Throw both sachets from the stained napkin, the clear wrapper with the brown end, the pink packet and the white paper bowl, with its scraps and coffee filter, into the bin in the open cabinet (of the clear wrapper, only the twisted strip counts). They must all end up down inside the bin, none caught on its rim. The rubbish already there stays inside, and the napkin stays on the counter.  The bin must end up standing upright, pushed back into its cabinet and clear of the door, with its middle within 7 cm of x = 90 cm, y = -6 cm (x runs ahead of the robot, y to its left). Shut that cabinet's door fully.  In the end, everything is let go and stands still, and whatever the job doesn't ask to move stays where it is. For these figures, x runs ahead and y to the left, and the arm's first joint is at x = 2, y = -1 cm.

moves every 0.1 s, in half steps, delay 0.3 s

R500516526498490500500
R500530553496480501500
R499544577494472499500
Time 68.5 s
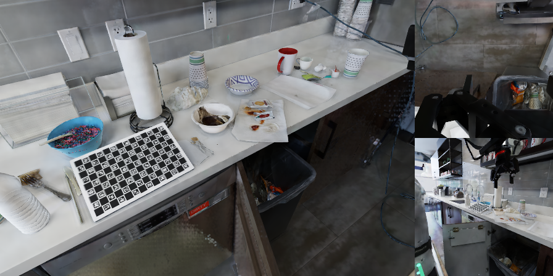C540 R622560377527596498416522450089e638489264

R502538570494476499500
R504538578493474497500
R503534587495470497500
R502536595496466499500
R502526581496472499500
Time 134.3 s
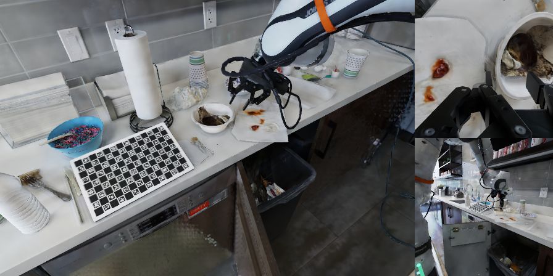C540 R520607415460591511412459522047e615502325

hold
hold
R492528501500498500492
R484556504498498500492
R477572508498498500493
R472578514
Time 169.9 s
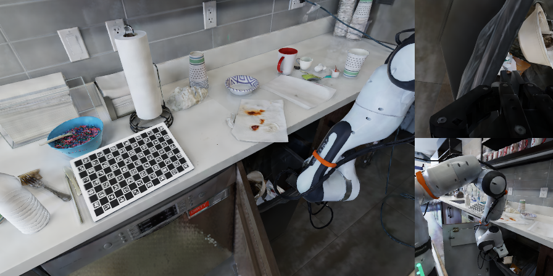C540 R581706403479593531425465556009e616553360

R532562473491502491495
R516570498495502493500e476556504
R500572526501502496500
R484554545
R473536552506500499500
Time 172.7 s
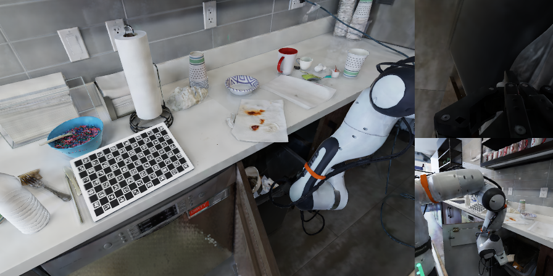C540 R578722409479592532427463558000e614570361

R427490596515498506500
R436488584513500506500
R442488575511500504500
R450486568511500504500
R453486562509500505500
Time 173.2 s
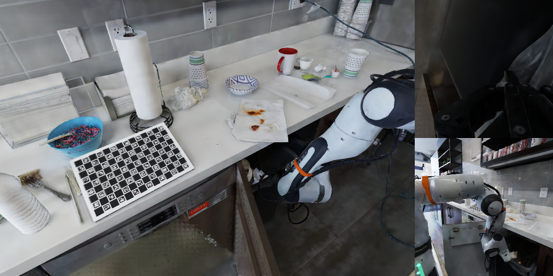C540 R569723422475589539428456554000e611576360

R456484557509500505500
R457484553509500503500
R457484551507498503500
R457482551507498503500
R458482547507498503500
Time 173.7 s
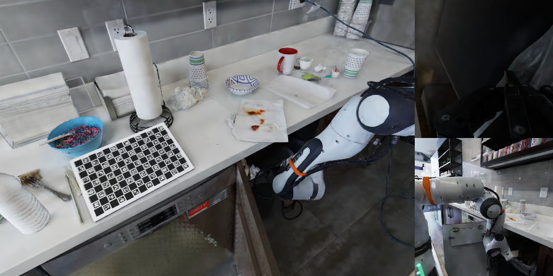C540 R565723428474587542429453553000e610579359

R462484542507498503500
R465484536507498503500
R467484533
R466482531
R466482531
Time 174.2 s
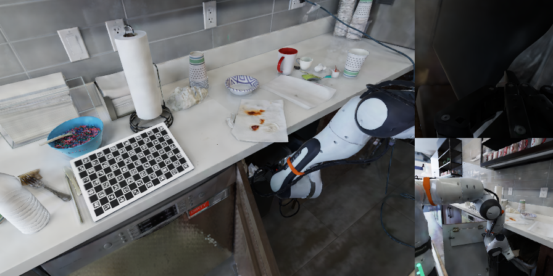C540 R563723431474586543430452552000e609581359

R468482531
R468482531
R468482531
R483452496498494500500
R500424462491492497500
R511392428485488494500
R525368399481486493500
R525390413483488492500
R533388398480488491500
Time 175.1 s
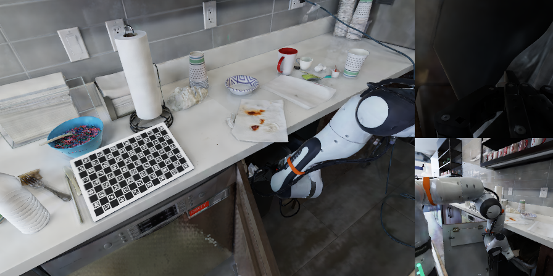C540 R563721430473587542429453552000e609578359

R537390381478488489500
R531380366476486489500
R524404391478488491500
R522394390478490489500
R518386388478490489500
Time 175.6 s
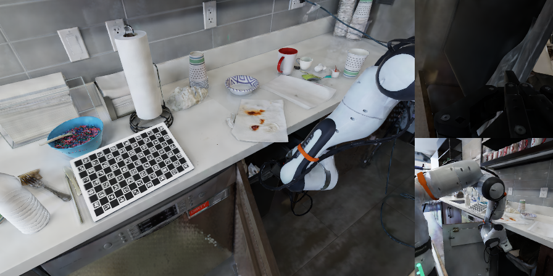C540 R565703417473590535425458551000e612555359

R510372379476490487500
R510396403480494489500
R502388403482494489500
R493384400484494486500
R476372392482492487500
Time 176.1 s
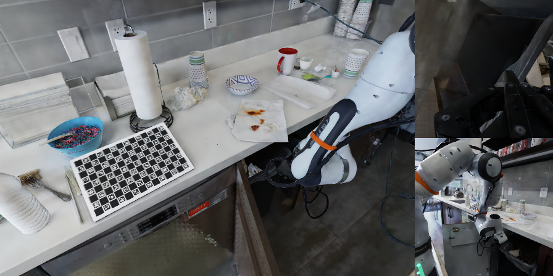C540 R565686401474594524420465548000e612533352

R461360391483492484500
R473388417488494488500
R468388422490496487500
R464388422488496488500
R446384421488496488500
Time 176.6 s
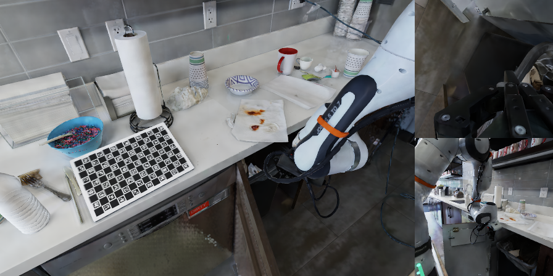C540 R559668386478596514415474545000e608513336

R425374420488494488500
R411376420488494488500
R404382425490494487500
R410404441492494489500
R418424454492496489500
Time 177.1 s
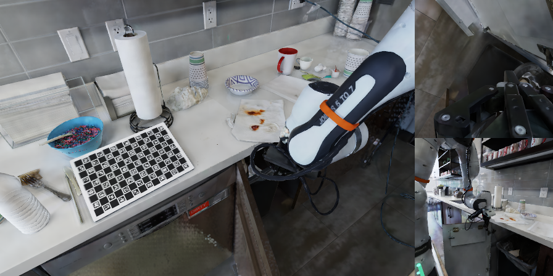C540 R547650374484598508411482542000e604500316

R426440463492496489500
R448458473495498491500
R441470472495498491500
R434478465495498491500
R419482458494496489500
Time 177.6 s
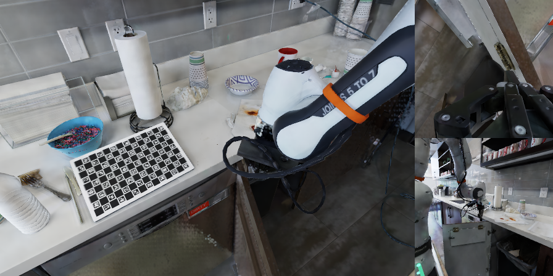C540 R529636363488599504408488538000e604495305

R430488464495496491500
R437514459495496491500
R447536453495496491500
R452552447494496489500
R461542455497498490500
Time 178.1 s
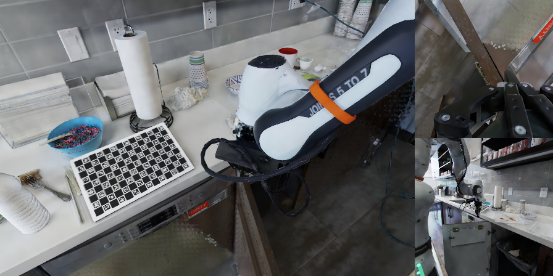C540 R518632358492600502407491536000e600496304

R474542461497498492500
R488536472499498494500
R494534477
R495530479499498496500
R495524479
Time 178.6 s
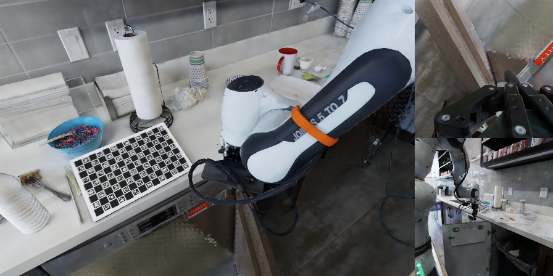C540 R513641350497600500406497534000e594500306

R493520481
R493514483
R493514483
R495512482502500498500
R497514482
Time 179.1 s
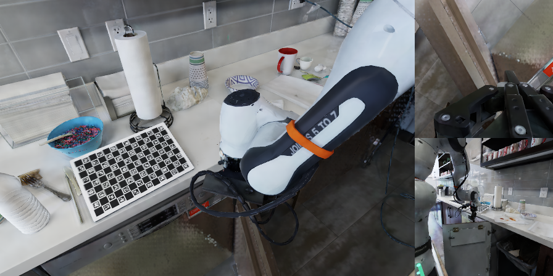C540 R513647347499600499406499533000e591503308

R498510484
R496504488
R497500492
R497496494
R497496494
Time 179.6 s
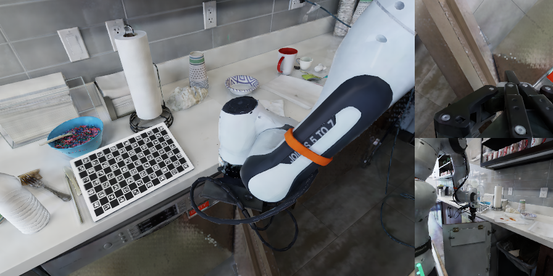C540 R514650346500600499405500532000e589504308

R497496494
R497496494
R499496496
R502496498
R502496500
R502496502
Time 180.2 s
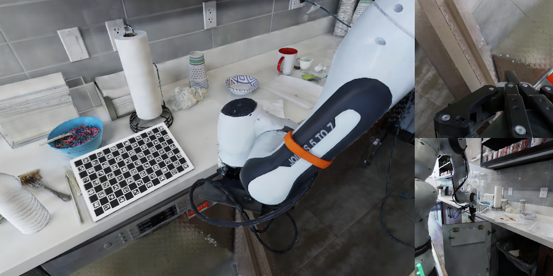C540 R513650345500600500405500533000e589504308

R502496500
R502496500
R502496498
R502496498
hold
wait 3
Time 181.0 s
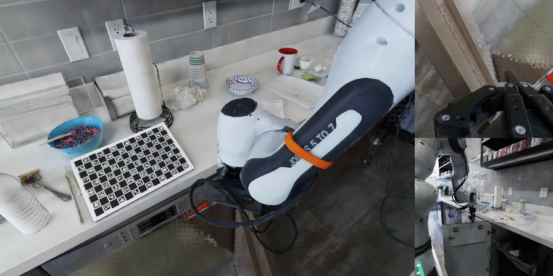C540 R513649345500600500406500533000e589504307

hold
R529500502498498500500
R555500506
R582500508498492502500
R597498512497486505500
R576496509497486505500
R500500500500500500500
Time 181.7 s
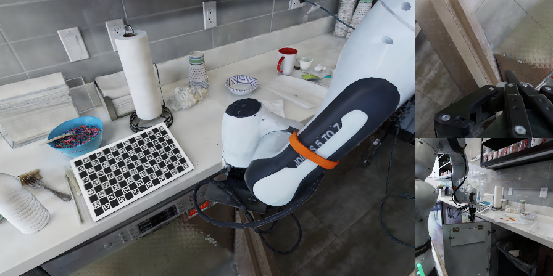C540 R517650345501600500405501533000e590503307

R500500500500500500500
R492500499
R492502501
R494502501
R494502503
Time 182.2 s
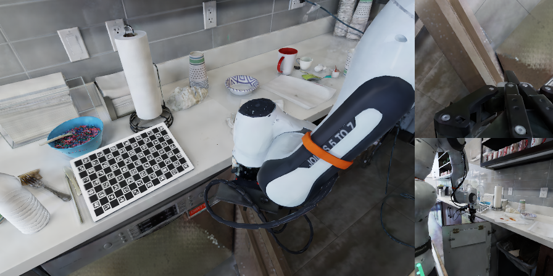C540 R521650345499600500405499531000e592501306

R494502503
R503500506
R511500508498498498500
R520498511
R531498516498496498500
R543498514498490498500
R552496510496486501500
R566496506496482503500
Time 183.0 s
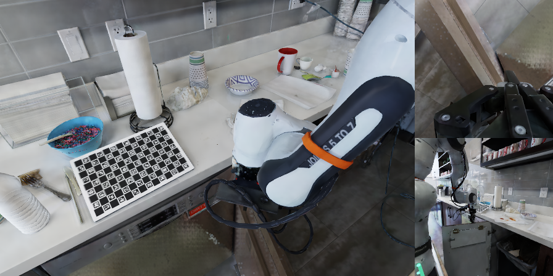C540 R521650345499600500405499532000e593501306

R582496508496480503500
R599496514497478505500
R614496517495476505500
R597496514495480505500
R600496517497480505500
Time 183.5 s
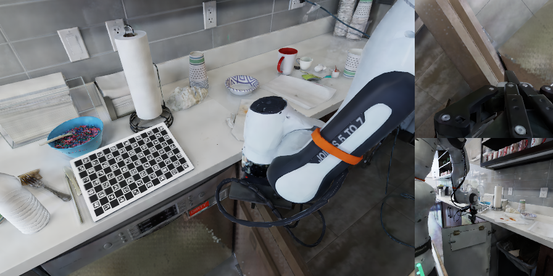C540 R528650347499600500403499524000e596500307

R598496520497478507500
R592496523497476507500
R594496532497474507500
R593496541499474506500
R592496547501474506500
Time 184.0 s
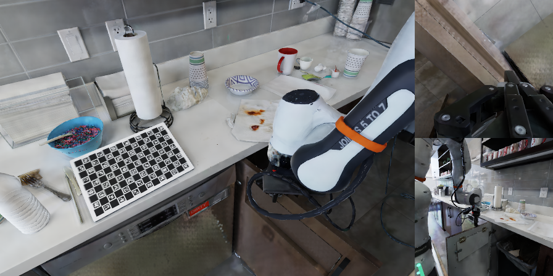C540 R545650351498600498401498511000e603496307

R589498555501476506500
R586498560501476506500
R578498565501476506500
R573498572503476504500
R566498577503476504500
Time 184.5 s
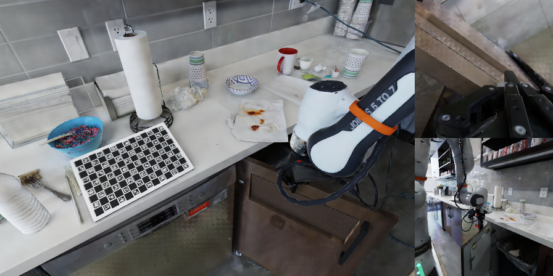C540 R560650360497600496400496496000e610495309

R559498582502476502500
R550502592509476507500
R547510598518476510500
R538514593520480511500
R533520598526482512500
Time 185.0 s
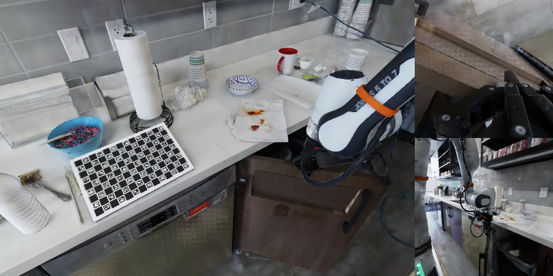C540 R573649372496600498402495482000e614495312

R528522603530482514500
R518520592528484514500
R514522597530484514500
R511522601532482513500
R507520598530484512500
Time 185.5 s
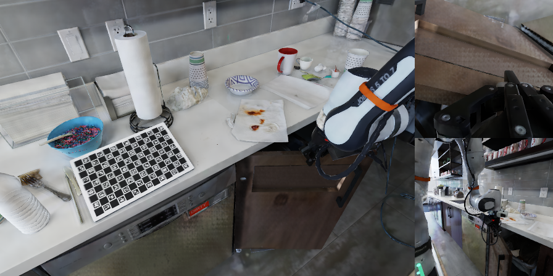C540 R581650387490599512405494470000e617497318

R503520605532484511500
R500520611534482511500
R498518597530484510500
R494520598530486510500
R492520594529488508500
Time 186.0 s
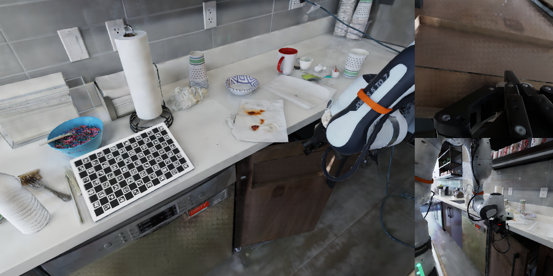C540 R583652402481594528409494460000e621503328

R490518580525488506500
R489516574523490507500
R494514568521490505500
R498512553517492504500
R499510549514494502500
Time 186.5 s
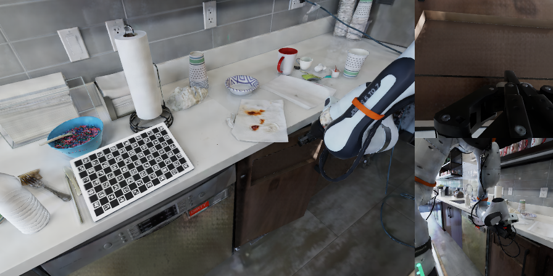C540 R582654415475587542412497453000e625511338

R498508543512494500500
R498506541510494501500
R499506535508496501500
R499506533508496501500
R498506531506498499500
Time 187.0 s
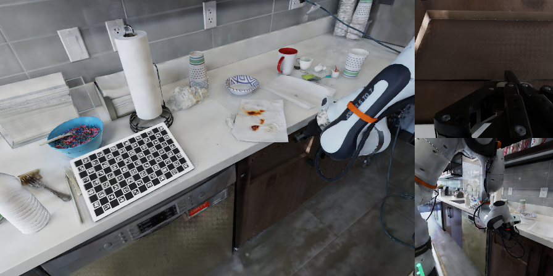C540 R580654422472584547413499450000e626516343

R497506531506498499500
R495504533506498499500e506518515
R496506529
R498506525
R498504525
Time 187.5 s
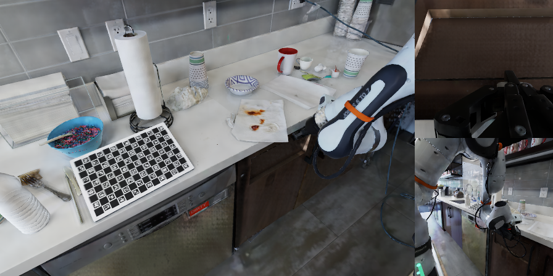C540 R579654425471583548413499450000e626517344

R498504525
R500504524
R500504524
R498504525
R498502525
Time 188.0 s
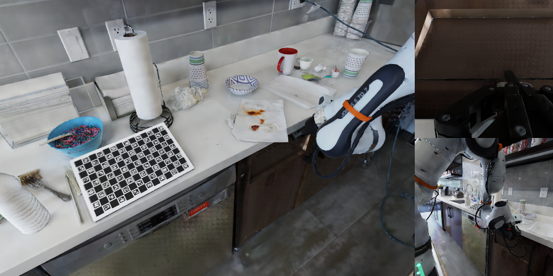C540 R579655425471583548414500449000e626518344

R498500525
R498500525
R498498525
R498498525
R498498525
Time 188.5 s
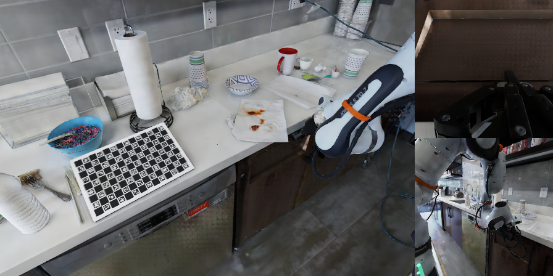C540 R579655425472583548414500449000e626518345

R498496525
R512496498
R528496472
R535496462
R547496436
R554494415
R558490400
R546486416
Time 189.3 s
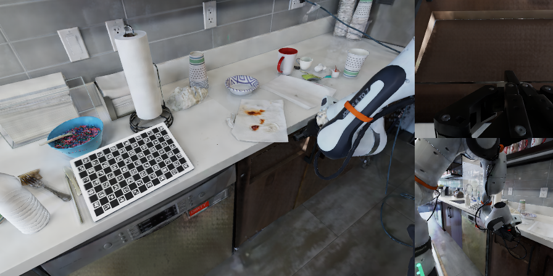C540 R581655424471582550413500450000e628518345

R551462407493496493519
R558438398486496490519
R556406399477496483540
R556386403468496478540
R547404424473500482540
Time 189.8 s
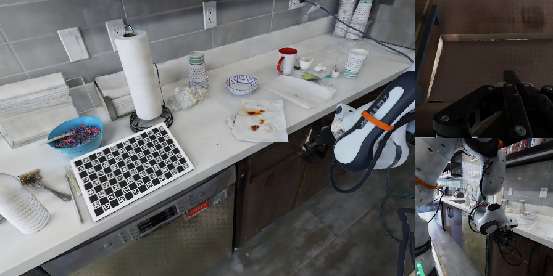C540 R589655412471582549413500450007e633515342

R548436440483502482540
R543474447490504485540
R527498453491502491540
R516504461493502495532
R516502469493502497523
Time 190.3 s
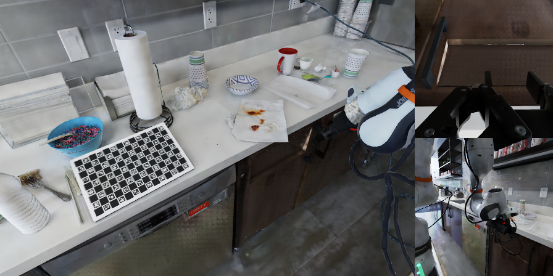C540 R593640404476589539415500448052e635499323

R515498478495502497514
R512496488497502496505
R507494495
R500496500
R496498501
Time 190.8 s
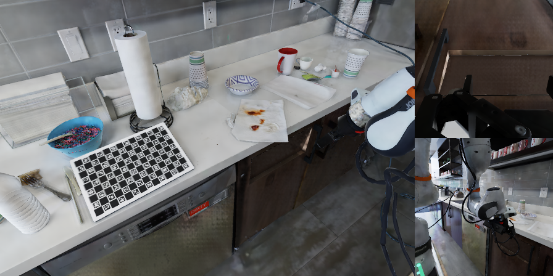C540 R596641400478591536414500449089e635497319

R494500501
R494502501
R494502501
R494502503
R496502503
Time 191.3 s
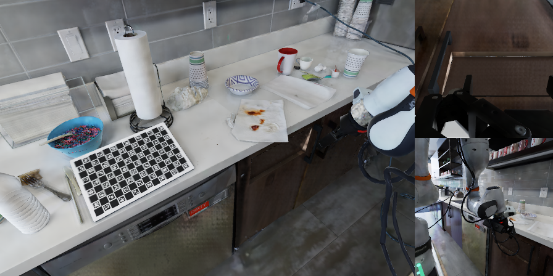C540 R597640399479591536414501449089e634496318

hold
R503502504
R503502504
R503502504
R503502504
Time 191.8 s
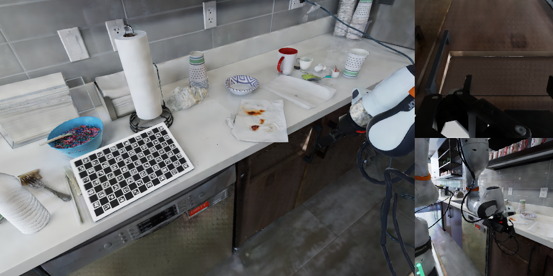C540 R596640399479591536414501449089e634496318

R501502504
hold
hold
R499500504
hold
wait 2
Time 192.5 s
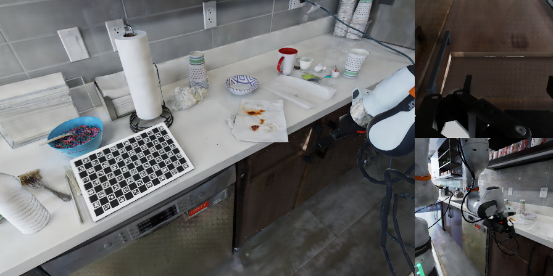C540 R596640399479591536414501449089e634496318

hold
hold
hold
hold
hold
hold
